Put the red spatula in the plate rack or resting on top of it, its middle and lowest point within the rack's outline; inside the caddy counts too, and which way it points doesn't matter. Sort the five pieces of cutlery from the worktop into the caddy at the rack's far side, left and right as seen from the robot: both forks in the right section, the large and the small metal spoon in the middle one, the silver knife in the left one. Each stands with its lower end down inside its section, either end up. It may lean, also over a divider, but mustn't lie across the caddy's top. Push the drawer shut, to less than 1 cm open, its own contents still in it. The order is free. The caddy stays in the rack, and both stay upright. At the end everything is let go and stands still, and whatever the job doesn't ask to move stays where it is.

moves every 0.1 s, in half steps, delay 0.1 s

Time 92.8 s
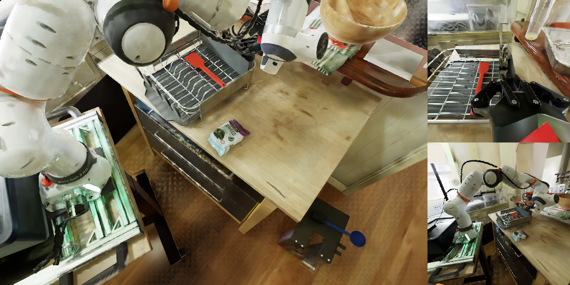C563 R523651435444551565576500565029e462563348

hold
hold
hold
hold
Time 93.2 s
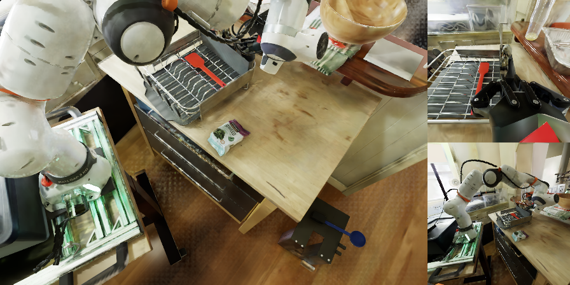C563 R523650435444551565576500565029e462562347

hold
R511476489
R519450480
R533406457
R544372440
R537360420496500498521
R522360410494498498521
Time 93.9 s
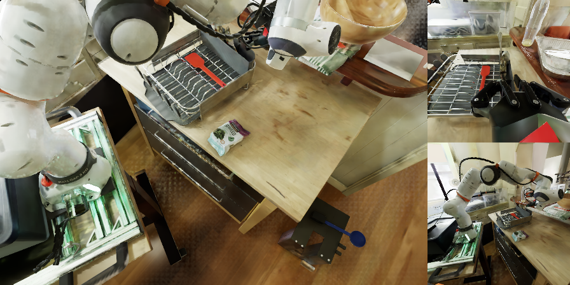C563 R526637429444549567576500565030e461558344

R505394420494498498528
R493424437494498498519
R487466462496498498511
R488496482
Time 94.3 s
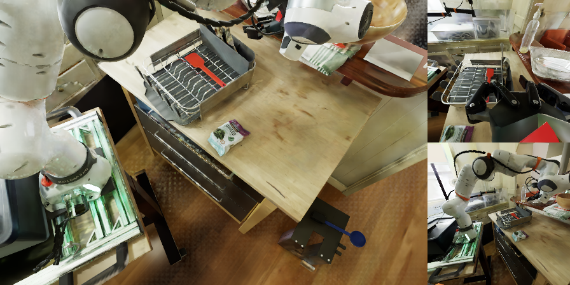C563 R529619418445550567577499564058e458550338

R490512494
R494516498
R496514498
R498510499
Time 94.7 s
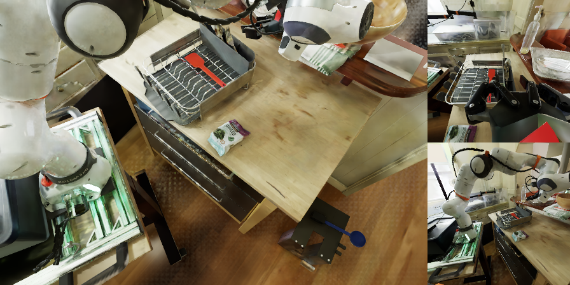C563 R527618416444550567577500564059e457548337

R500508500
R502506501
R504504500
R506504500
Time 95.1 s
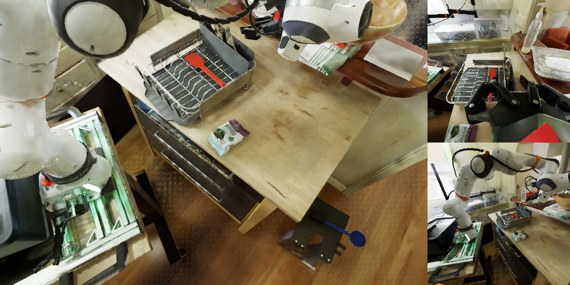C563 R527619416444550565576501565059e457548337

R506502500
R506502500
R506502500
R506502502
R506502502
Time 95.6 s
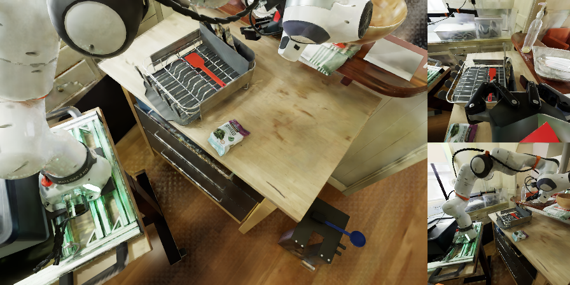C563 R527619416444551565576500565059e457548337

R506502502
R504502502
R504502502
R504504502
